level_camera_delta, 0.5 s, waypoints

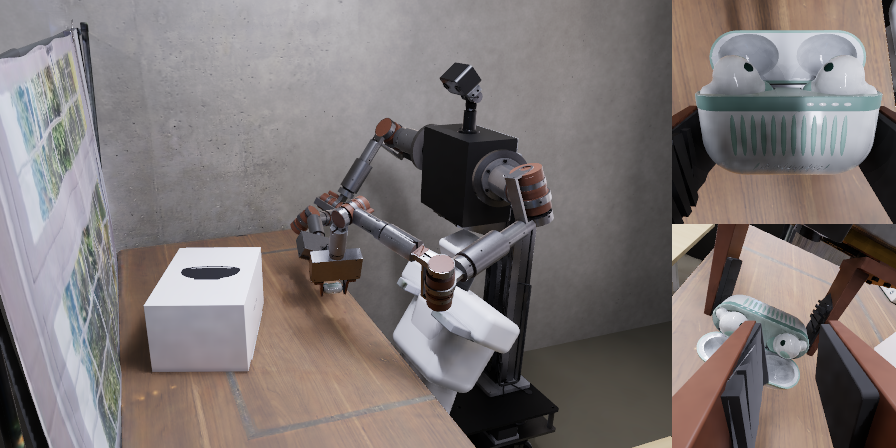R -32 760 1650, 17 36 -92, -87 -38 -31, 21. L -9 788 1594, -7 92 38, 98 0 19, 61. Camera 915, 0 34 94, 100 0 0

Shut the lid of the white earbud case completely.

R502501501502503492499 L499494508500500501488
